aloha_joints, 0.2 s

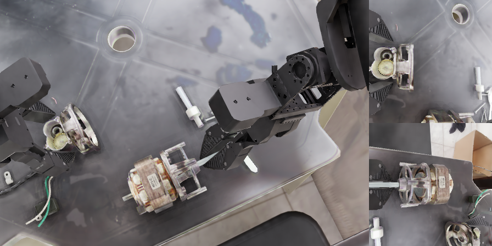R joints -68 -65 100 -130 -46 36 24, 273 -76 44, -8 54 -84, 100 0 -9, 8. L joints -57 54 -75 -111 19 51 -51, 406 132 36, 2 -34 -94, -100 -7 0, 68. Camera 155 26 821, 23 -11 -97, -42 -91 0
[-1.001, 0.937, -1.305, -1.941, 0.324, 0.897, -0.883, 0.63, -1.179, -1.133, 1.746, -2.268, -0.798, 0.630, 0.419, 0.08]

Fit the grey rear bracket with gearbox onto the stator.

[-1.001, 0.937, -1.305, -1.941, 0.323, 0.897, -0.883, 0.59, -1.177, -1.120, 1.742, -2.263, -0.808, 0.629, 0.412, 0.00]
